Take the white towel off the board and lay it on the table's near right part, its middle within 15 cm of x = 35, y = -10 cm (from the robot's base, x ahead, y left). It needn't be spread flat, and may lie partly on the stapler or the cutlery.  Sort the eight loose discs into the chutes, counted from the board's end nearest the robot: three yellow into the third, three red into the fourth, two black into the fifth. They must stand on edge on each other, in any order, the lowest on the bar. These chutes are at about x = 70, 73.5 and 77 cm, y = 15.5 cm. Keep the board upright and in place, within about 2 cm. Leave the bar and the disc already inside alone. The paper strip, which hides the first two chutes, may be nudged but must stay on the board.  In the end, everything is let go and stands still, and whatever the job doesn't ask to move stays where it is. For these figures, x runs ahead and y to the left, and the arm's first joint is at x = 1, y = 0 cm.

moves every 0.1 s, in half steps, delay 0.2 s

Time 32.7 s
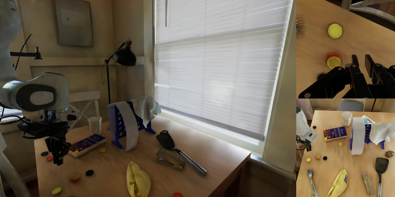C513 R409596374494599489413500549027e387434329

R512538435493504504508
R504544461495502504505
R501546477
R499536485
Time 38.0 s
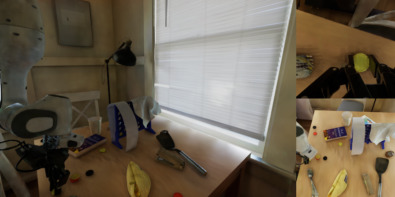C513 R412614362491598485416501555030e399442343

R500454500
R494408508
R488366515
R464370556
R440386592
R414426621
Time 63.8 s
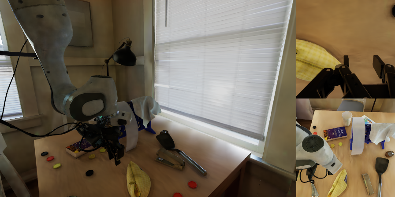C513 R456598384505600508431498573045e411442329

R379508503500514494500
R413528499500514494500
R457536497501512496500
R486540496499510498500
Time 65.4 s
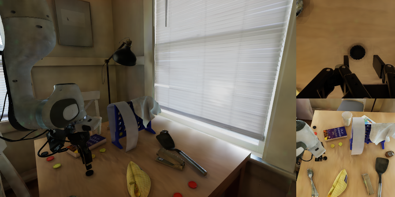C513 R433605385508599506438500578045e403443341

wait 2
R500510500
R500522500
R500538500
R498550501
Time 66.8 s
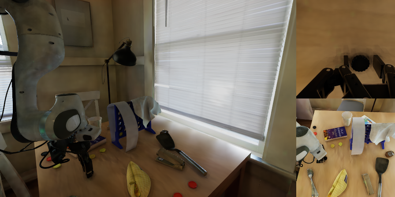C513 R433614385508599506437500577045e405450352

hold
hold
R502500499500502500460
R502500499500502500460
R500500500500500500460
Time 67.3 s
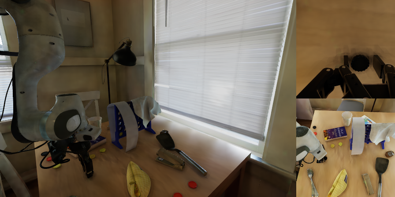C513 R433614385508599507437500578042e405450352

R500500500498500501469
R497500499498498501470
R497500499498498501470
hold
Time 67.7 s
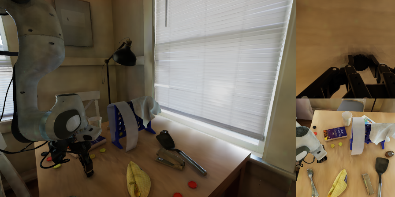C513 R433614385508599507438500578030e405450352

hold
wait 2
R501476497
R501452496
R517406494
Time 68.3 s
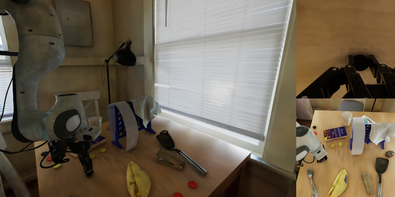C513 R433614386508599506437500578030e405449350

R535364492
R587364482
R627382464
R653424453
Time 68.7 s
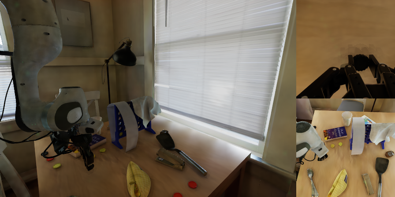C513 R437603389506600506437499578030e406444340

R663462458
R668488471
R669500483
R672510491
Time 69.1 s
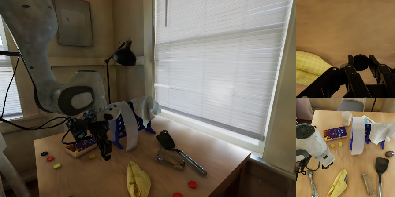C513 R460592382509599506438501578030e407440327

R675514494
R679516493
R681516492
R679524493
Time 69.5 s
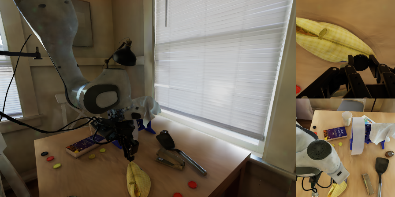C513 R485592379509599506437501578030e417445325

R675532494
R642568497
R611602499
R570618500
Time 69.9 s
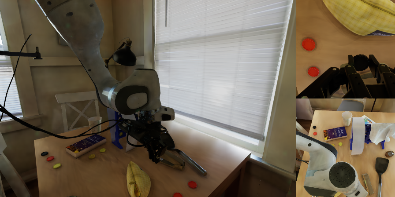C513 R509593377509599506437501578030e429454324

R542618501
R530590501
R527560499498498494490
R527534499497498492490
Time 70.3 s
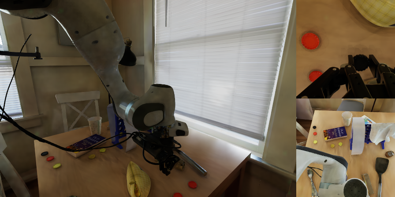C513 R514609377504600507438497578030e439465326

R526520496497498491490
R525512494497498491490
R523510492497498491490
R521508493497498491490
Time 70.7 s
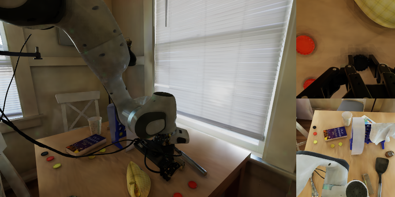C513 R515613378504600507438497578030e441469327

R520508491497498491490
R520508491497498492490
R518508492497498492490
R515508493498500494490
R509506497
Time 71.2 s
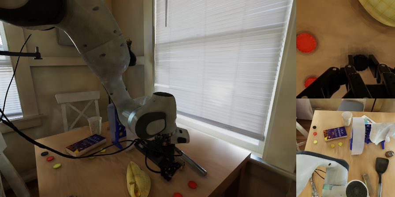C513 R516613377506600506437499578030e441469327

R504504501
hold
hold
hold
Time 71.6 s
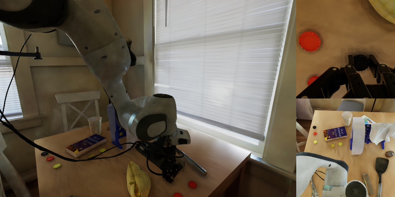C513 R518614377508600506437500577030e442470328

hold
hold
hold
R499498498500500500515
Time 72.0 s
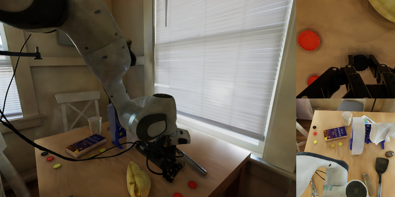C513 R518614377508600506437500578030e442470328

R499498498500500500515
R499498498500500500515
R499498498500500500507
hold
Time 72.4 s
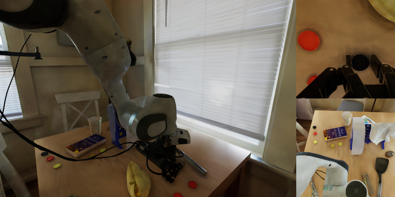C513 R518614377508600506437500578046e442470328

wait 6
R499476498
R499452498
R496402506
R489360510502498499500
R471334527503498503510
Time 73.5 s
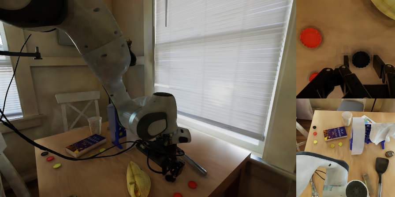C513 R520610378510599506437501578045e440467327

R456322538503498503510
R445326550504498505515
R439332558504496505507
R439340563504496505514
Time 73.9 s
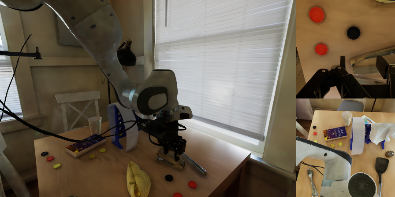C513 R521586384513599509437501578056e432456325

R441346564504496505508
R440354573506496504514
R439360582506498504507
R434372600508498504511
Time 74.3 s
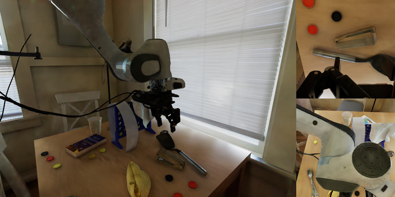C513 R516562395514598512435500576072e421447325

R431382616508496504505
R425402630509496501508
R422418640509496501500
R418444647511494501500
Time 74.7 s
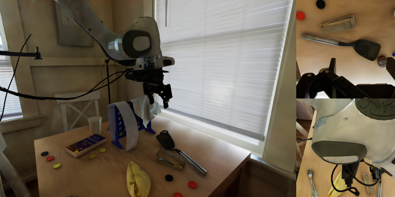C513 R508543411517597516434499575084e413442326

R419462649511494501500
R422480651508494499500
R427492655510494499500
R431502660512494498500
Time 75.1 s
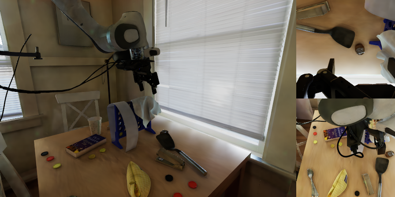C513 R495535433519596522432497573087e410442331

R434508663511494496500
R446510649511496496500
R455510635509496497500
R472508604508498499500
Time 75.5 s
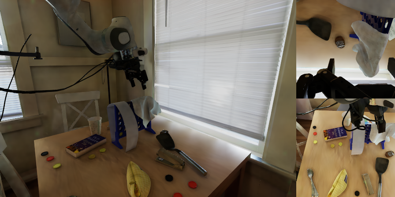C513 R483534455521594527429496571087e410445337

R486506578508498499500
R499506549
R506506530
R508504518
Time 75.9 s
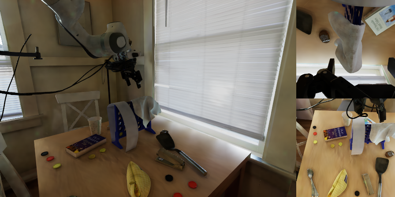C513 R478535467522593530429494570087e411448343

R506504517
R503504516
R501504515
R501504510
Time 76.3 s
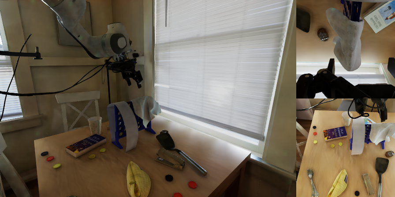C513 R479535468522593531429494570087e412449344

R502502506
hold
hold
hold
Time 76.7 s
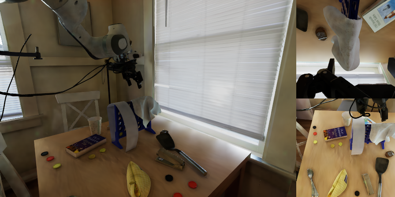C513 R479535469521593531429493570087e413450345

hold
R497500497
R497500497
R497500497
R497500497
R497500497
R499500496
R509512503
R520522510
R545548527498500501491
R567568543500500500491
R573584554500500500490
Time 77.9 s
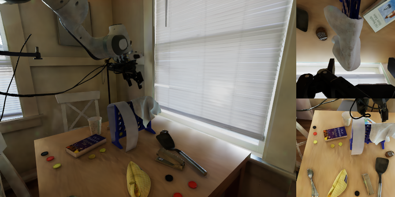C513 R481537469521593531429493570085e415452347

R570594559
R556588555
R545578552
R534562544
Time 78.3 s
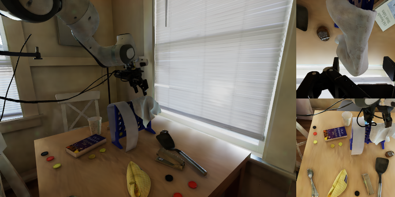C513 R489550474521593530430493571074e420461352

R529548537
R524534528
R520522523
R518512517
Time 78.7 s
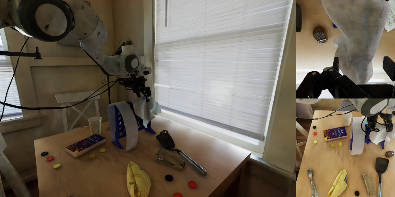C513 R492558478521593530430493571074e423469357

R515506512
R514502510
R511502507
R511502507
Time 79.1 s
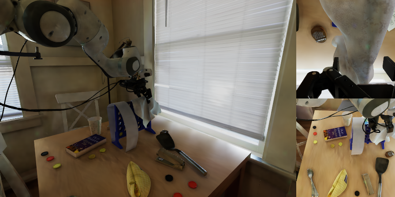C513 R493560480521593530430493571074e424471358

R510504505
R510504505
R508504504
R503502503
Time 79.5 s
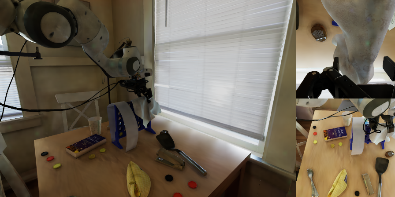C513 R494560480521593531429493570074e424472359

hold
hold
hold
hold
